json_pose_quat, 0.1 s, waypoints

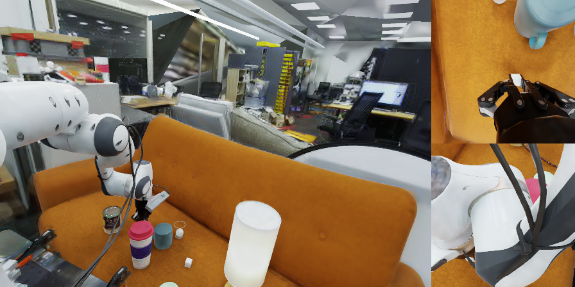R 620 183 22, 0 1 -100, -100 2 0, 24. Camera -60 -426 791, 88 34 -34, 38 -92 8
{"arm": {"position": [0.620, 0.183, 0.022], "rotation": [0.004, -0.700, 0.714, 0.002], "gripper": 0.024}}

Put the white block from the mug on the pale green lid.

{"arm": {"position": [0.607, 0.168, 0.098], "rotation": [0.000, -0.672, 0.741, 0.001], "gripper": 0.000}}
